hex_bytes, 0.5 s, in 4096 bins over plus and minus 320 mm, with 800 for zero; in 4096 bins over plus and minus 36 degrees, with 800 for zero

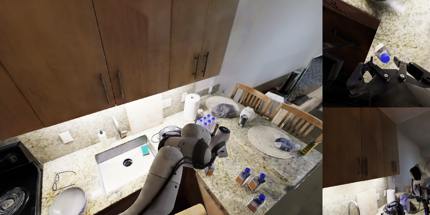R 394 1017 636, 0 100 -1, 62 1 78, 76. Camera 1199, 0 62 78, 100 -1 0

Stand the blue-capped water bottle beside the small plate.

7FE800803800800800240
